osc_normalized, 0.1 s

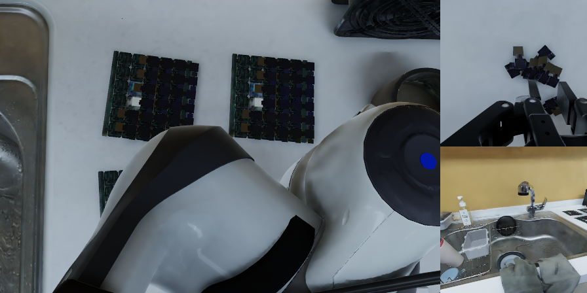R 513 -356 55, -1 0 -100, -2 100 0, 22. Camera 453 -208 699, 23 -13 -97, -3 -99 12

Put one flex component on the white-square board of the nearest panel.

[-0.007, -0.022, -0.019, 0.000, 0.003, 0.009, 0.49]
